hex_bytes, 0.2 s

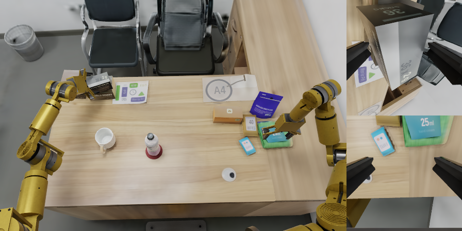R 455 1124 444, 1 100 2, 100 -1 0, 91. L -448 1176 792, 16 79 59, -30 -53 79, 90. Camera 1324, -1 89 45, 100 2 0

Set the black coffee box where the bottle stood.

80080080080080080000081C7F0836800800800001
